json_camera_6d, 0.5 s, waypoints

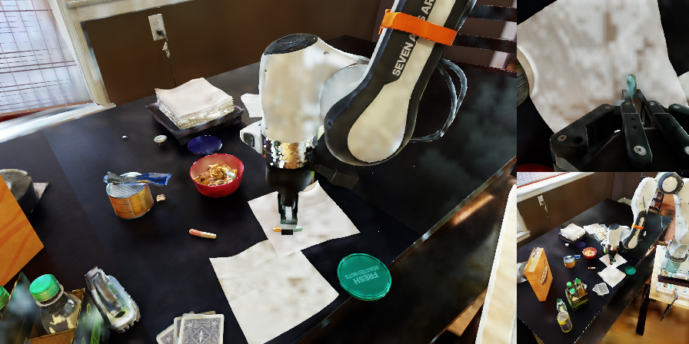R 56 105 646, 5 79 61, -5 61 -79, 9. Camera 493, -4 -79 -61
{"arm": {"position": [0.056, 0.105, 0.646], "rotation": [0.998, -0.008, -0.068, -0.049, 0.609, -0.792], "gripper": 0.009}}

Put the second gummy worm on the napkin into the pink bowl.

{"arm": {"position": [0.058, 0.105, 0.646], "rotation": [0.997, -0.010, -0.071, -0.050, 0.609, -0.791], "gripper": 0.000}}
